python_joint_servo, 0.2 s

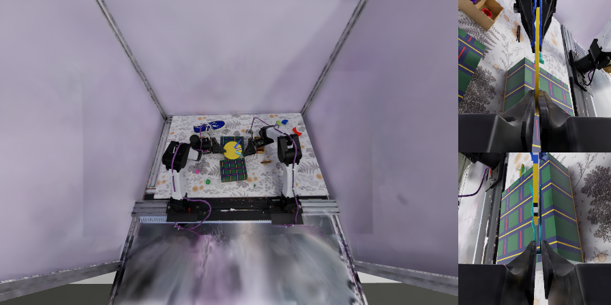R joints 12 130 93 -72 -77 -62, 320 -75 96, -27 94 -21, 70 4 -71, 7. L joints -12 121 50 75 76 -50, 338 58 119, 3 -100 2, -70 -1 71, 3. Camera -169 10 958, 50 2 -86, 0 -100 -2
right.servo_j([0.206, 2.262, 1.622, -1.257, -1.348, -1.089])
right.gripper.move(0.007)
left.servo_j([-0.213, 2.107, 0.875, 1.312, 1.328, -0.880])
left.gripper.move(0.003)

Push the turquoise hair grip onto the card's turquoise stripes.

right.servo_j([0.203, 2.233, 1.623, -1.235, -1.318, -1.063])
right.gripper.move(0.000)
left.servo_j([-0.214, 2.110, 0.877, 1.311, 1.336, -0.881])
left.gripper.move(0.000)
